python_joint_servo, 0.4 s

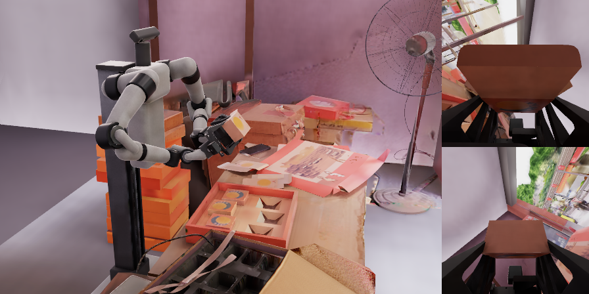R joints -14 64 -71 -130 111 -45 -56, 377 -60 273, 68 45 59, 63 6 -77, 79. L joints -8 48 -69 -127 82 -50 -26, 376 -20 277, 71 -46 53, -63 -7 78, 86. Camera 906 -1661 824, -32 88 -34, 94 34 0
right.servo_j([-0.244, 1.116, -1.233, -2.265, 1.937, -0.789, -0.985])
right.gripper.move(0.079)
left.servo_j([-0.141, 0.830, -1.205, -2.213, 1.432, -0.876, -0.455])
left.gripper.move(0.086)

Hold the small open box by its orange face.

right.servo_j([-0.243, 1.116, -1.232, -2.265, 1.936, -0.788, -0.987])
right.gripper.move(0.076)
left.servo_j([-0.138, 0.879, -1.193, -2.243, 1.463, -0.871, -0.486])
left.gripper.move(0.085)
